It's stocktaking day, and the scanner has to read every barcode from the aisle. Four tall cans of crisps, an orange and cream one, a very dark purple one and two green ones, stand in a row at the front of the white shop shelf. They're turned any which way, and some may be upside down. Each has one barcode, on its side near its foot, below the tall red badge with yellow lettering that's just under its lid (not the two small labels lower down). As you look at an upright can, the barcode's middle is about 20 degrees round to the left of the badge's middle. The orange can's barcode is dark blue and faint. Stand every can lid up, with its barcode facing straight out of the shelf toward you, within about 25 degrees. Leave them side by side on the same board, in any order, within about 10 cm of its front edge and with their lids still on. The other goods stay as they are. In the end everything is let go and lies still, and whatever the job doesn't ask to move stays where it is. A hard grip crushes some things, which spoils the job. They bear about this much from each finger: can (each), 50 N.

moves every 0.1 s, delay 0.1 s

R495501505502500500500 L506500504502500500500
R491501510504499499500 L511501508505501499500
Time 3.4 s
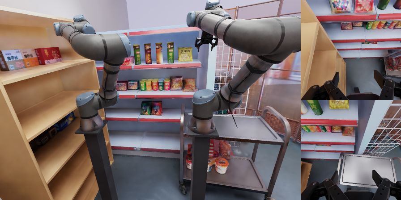C521 R599526539507588547599500486088 L391527567506588547599501485087

R477502525511498499500 L529502519511502498500
R465503538517496498500 L544504529517503497500
R450505554524495497500 L563505540524505496500
R438506566529494497500 L577505549530506494500
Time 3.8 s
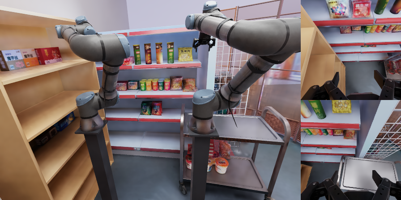C521 R594527546507583556599500488088 L398528572508583555599501484087

R430506573533493497500 L587506554534507493500
R425506577535493498500 L593506557536507492500
R422506578536493499500 L596506557537507491500
R421507579536493499500 L598506557537507490500
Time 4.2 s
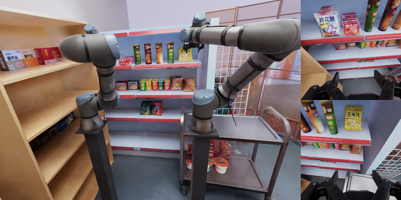C521 R577528564505564577600499494088 L418529586515564576598502479087

R422507578536493500500 L600506557537507489500
R422508578536493500500 L602506557538508488500
R423508577536493500500 L604507558538508487500
R423509578536493501500 L606507558539508487500
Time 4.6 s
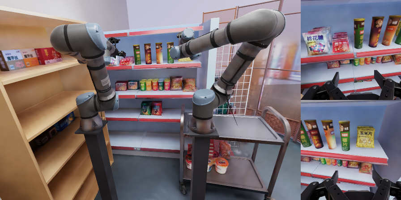C521 R560529581501542591600500499088 L436529598522543588597502475087

R426509574535493501500 L599508554536508487500
R429509571534493501500 L592508549534507488500
R442508559528495501500 L573507537527506490500
R455508545522496501500 L553507525519504492500
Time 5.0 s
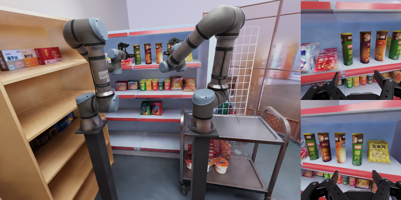C521 R541530601494513599600500506088 L460530613531511595595501469087

R471507528515497501500 L532505513511503495500
R483504516509498501500 L518503507506501497500
R491502508505499500500 L509502503503501499500
R496501504 L505501502
